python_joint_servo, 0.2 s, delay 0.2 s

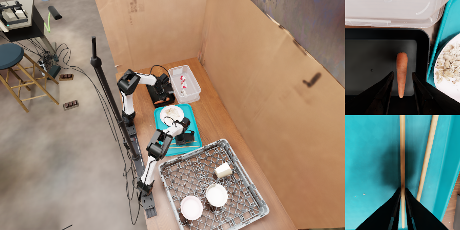R joints 40 124 84 -50 3 52, 314 -4 18, 6 -2 -100, -20 -98 1, 7. L joints 28 100 56 -33 6 24, 313 388 52, 26 0 -97, 3 -100 1, 39. Camera 91 -505 1277, 16 50 -85, 95 -31 0
right.servo_j([0.696, 2.156, 1.461, -0.880, 0.049, 0.914])
right.gripper.move(0.007)
left.servo_j([0.488, 1.739, 0.986, -0.582, 0.110, 0.426])
left.gripper.move(0.039)

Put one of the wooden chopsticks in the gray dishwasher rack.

right.servo_j([0.685, 2.022, 1.727, -1.236, 0.038, 0.900])
right.gripper.move(0.000)
left.servo_j([0.104, 1.541, 0.993, -0.737, -0.092, 0.062])
left.gripper.move(0.040)
